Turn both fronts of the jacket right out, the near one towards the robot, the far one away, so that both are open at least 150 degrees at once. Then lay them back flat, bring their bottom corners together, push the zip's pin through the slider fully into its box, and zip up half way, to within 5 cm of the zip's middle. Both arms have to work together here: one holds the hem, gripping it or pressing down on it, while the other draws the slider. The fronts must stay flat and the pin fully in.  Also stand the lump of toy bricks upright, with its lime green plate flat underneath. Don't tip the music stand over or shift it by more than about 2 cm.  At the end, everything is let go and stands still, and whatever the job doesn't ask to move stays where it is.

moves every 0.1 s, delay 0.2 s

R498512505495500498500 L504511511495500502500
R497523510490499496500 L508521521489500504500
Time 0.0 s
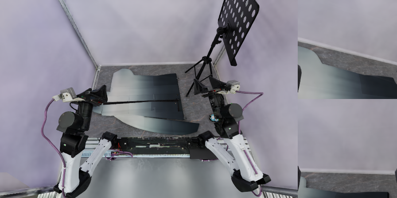C560 R568629355475461589592519535087 L432623341502483599591460492087

R495531513486499494500 L510528528486500505500
R494538516483499493500 L512535534483500506500
R493540516482498493500 L512538533482500506500
R494536514484498494500 L510533528484501506500
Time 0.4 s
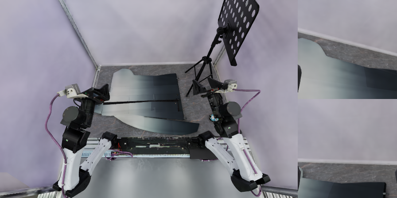C560 R567636357473472592593518533087 L434630348502495600593463497087

R495534513484499494500 L503534524486502506500
R494532513484498494500 L496537521487504506500
R494530513485498494500 L493538517488505506500
R495528512486498495500 L496538515489510507500
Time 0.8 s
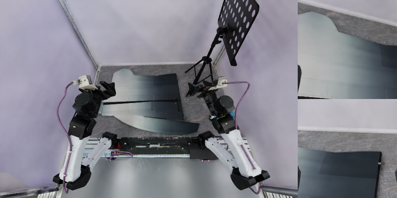C560 R565648362470491595594517531087 L434642357498512599595469506087

R496523511487499495500 L499538515489513507500
R496519510488499495500 L498539516489514507500
R496518511488499495500 L496538517490513507500
R496517512489499495500 L498536517491513508500
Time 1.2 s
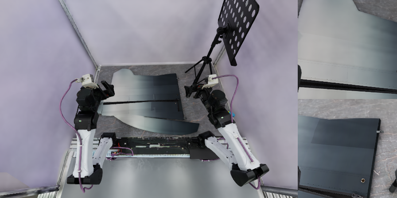C560 R563661367469511594594516529087 L428655362499527596596474508087

R496516512490499495500 L496535517492513508500
R496515513490499495500 L494532518493512509500
R496513514490499494500 L490530519494511509500
R496512514491499494500 L490530520495511509500
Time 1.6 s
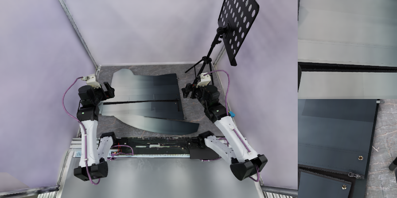C560 R561673370469530590595515527087 L425670367505543590598479505087

R496513514491498494500 L489530520495510509500
R496514514491498494500 L488531520495510509500
R495512515491498495500 L488528521495510509500
R495513517490498495500 L486530522495510509500
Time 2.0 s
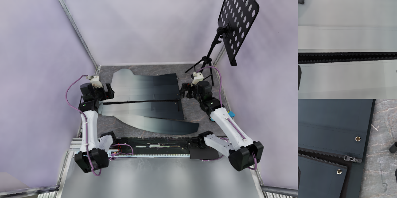C560 R559684374471547583596513526087 L422684372508556583599485501087

R495514517490498495500 L486531522495510509500
R496515517490498494500 L485531521495509509500
R496515517490499494500 L485531522495509509500
R496514517491499494500 L485529521495509509500
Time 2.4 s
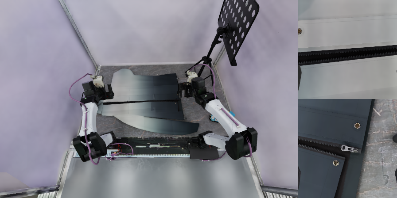C560 R558693378473561574596511526087 L417697377509566574600491496087

R497511516492499495500 L485525520496508508500
R497507514494499496500 L486516519498506508500
R498504513495499496500 L489501517503504507500
R497502513496499497500 L491489515506503506500
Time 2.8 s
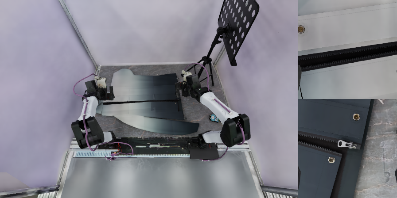C560 R557702381476572565596509526087 L414711380511576564599494490087

R498501513497499497500 L493482514508502505500
R498500512498499497500 L495481513508502504500
R498498511499499498500 L495482512507502503500
R498496511499499498500 L496482512507502503500
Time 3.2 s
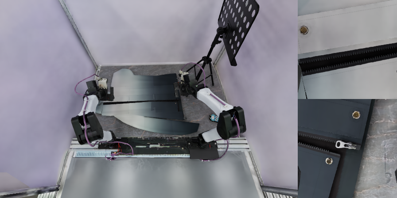C560 R556707383478578559596508525087 L413713381510577563599496489087

R498495511499499498500 L496484511506501502500
R498495511 L497488507505501501500
R498495510500499498500 L499493503
R499493509 L500497500
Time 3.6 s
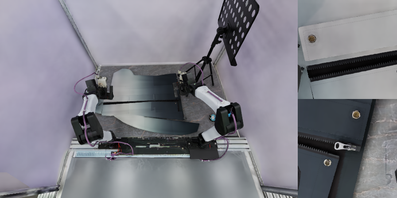C560 R556709384479581556596507526087 L412709384509574567599500488087

R499491509 L502497500
R499489509 L503498500
R499488508503500500500 L502499500
R499488508503500500500
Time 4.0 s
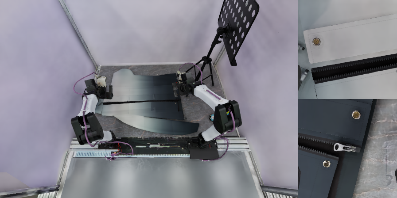C560 R556710385480582554596507526087 L412709384509573568599500487087

R500488508503500500500
R499490508503500500500
R500494504
hold
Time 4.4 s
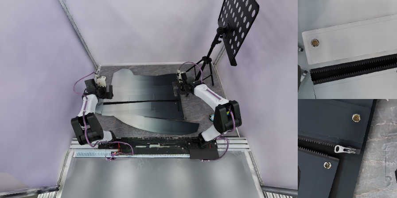C560 R555708386479581556596507526087 L412708384509573568599499487087

hold
hold
R499504494495501503488 L514505502493498501500
R497507488490501507488 L528510504487496501500
R496507486489501509491 L531511505485495501500
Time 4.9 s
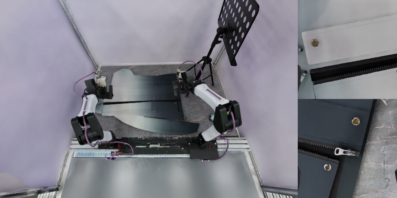C560 R555707386480581555596506526084 L412708384509573568599500487087

R494509482486502512488 L535520502480492500500
R492509478484502515488 L532527497475489501500
R490508480485502514491 L526525495477488502500
R489508478484502515487 L531525495476489502500
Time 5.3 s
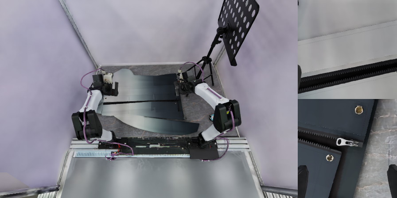C560 R556710383475585547596514524065 L423709389509579560599499487087

R488508477483502516488 L531525492475488503500
R489507479485502515491 L526522492477489503500
R489507478484502516488 L531524492476489504500
R488507476483502517488 L531525489474488504500
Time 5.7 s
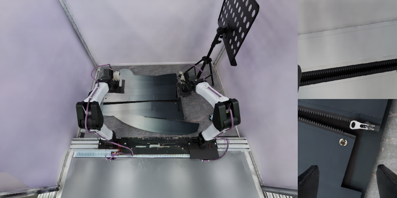C560 R555713378467587536594527520053 L435713392506588546600497491087

R489506477484502515491 L526522490477489505500
R489509474482502516488 L527524488476490505500
R487510470479502518488 L525524484475490505500
R489513471478502518484 L518525485479492505500
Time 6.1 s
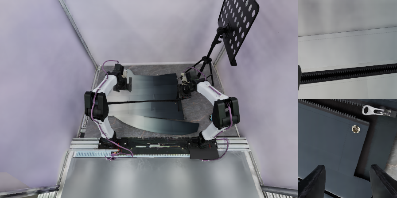C560 R553715374458587526591539515038 L446717394505595532600496497087

R491515472478502518491 L511529484484494505500
R495517479483502514494 L501531479487495506500
R499517486488501510500 L496529482491496505500
R502518491491501507500 L495533483492497506500
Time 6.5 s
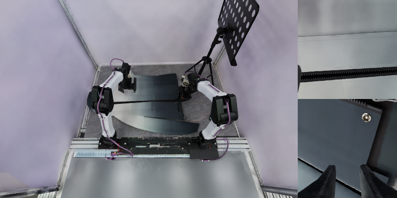C560 R553720371448584514585552506022 L451721395503598522600496502087

R504519495494500506500 L496536483492498505500
R503515495495499505500 L496531485492498505500
R502513497497499505500 L497525487493498505500
R500511496498499505500 L497521487493498505500
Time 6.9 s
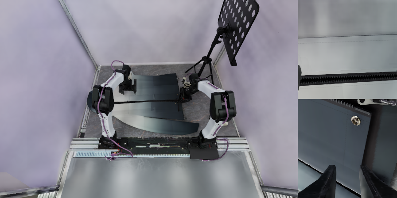C560 R555724371447584511584554501022 L451726394503598520600497503087

R499510498498499505500 L496519486493498505500
R499510497498499505500 L496518485493498505500
R498510495497499505500 L496518485493499505500
R496510495498499505500 L496518484493499505500
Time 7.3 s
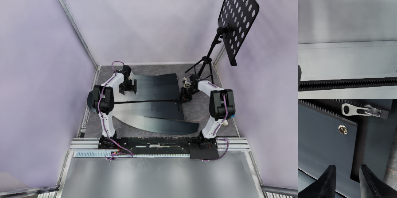C560 R556727373446584510584554502022 L451726394503598520600496504087

R494510494498499505500 L496517486493499505500
R494508493498499505500 L497511489495499504500
R494507491497499505500 L498504494497499502500
R494506489497499505500 L498499496
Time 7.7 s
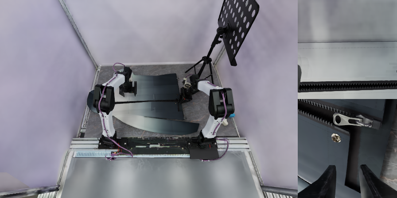C560 R556729374446583511584554502022 L451731392499599515600500505087

R495505488496499504500 L499498497
R495505488496499504500 L499498498
R495505487496499504500 L500498499
R495504489496499504500 L500498500
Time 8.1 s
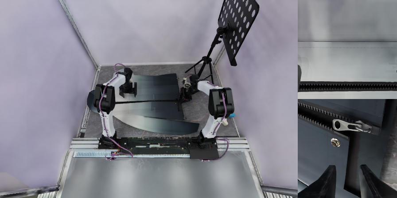C560 R556729374446583511584554503022 L450732390498599514600501505087

R496503492497500503500 L500498501
R498500497 L500498501
L500498501
L500498501
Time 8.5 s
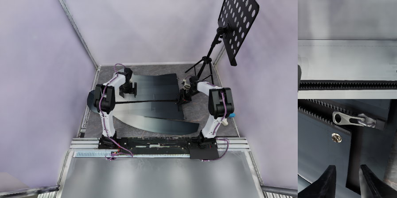C560 R555731371443582508582557501022 L450732390498599513600502505087

L500498501
L500498501
L500498501
R497502501 L500502501
R493505501 L500506501
R493505501 L501506501
R494506501 L501509502
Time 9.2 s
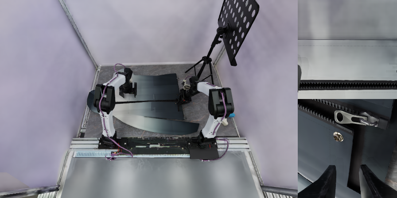C560 R555731371442581508582558501022 L450732390498599513600502505087

R494506501 L500512501
R495506501 L500513501
R495507500 L501513501
R495507500 L501512500
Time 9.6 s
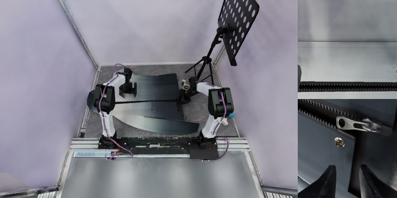C560 R554732372442581509582558502022 L450732391498599514600501506087

R494508500 L501511498
R494509501 L501511498
R495507501 L502511498
R497505500 L502508498
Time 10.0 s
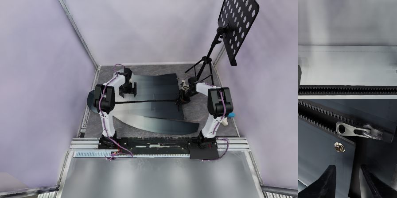C560 R553733372442581509581558501022 L449733391497599515600502506087

R497506500 L502507498
R497506500 L502507498
R497506500 L501506497
R498505500 L501505496
